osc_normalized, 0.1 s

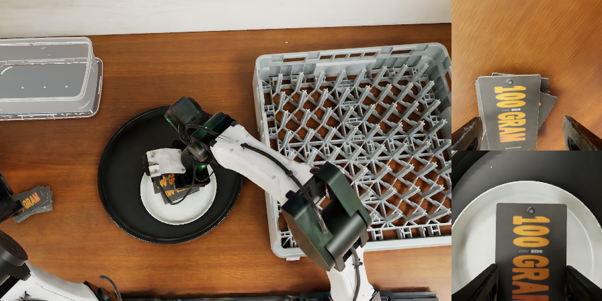R 288 114 88, -11 49 -86, 98 22 1, 48. L 253 508 49, 7 5 -100, 79 60 9, 60. Camera 23 -7 900, 37 1 -93, -3 -100 -2

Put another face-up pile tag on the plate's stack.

[-0.009, -0.011, -0.048, -0.030, 0.014, 0.028, 0.05, -0.001, -0.013, -0.034, -0.023, 0.014, 0.001, -0.29]
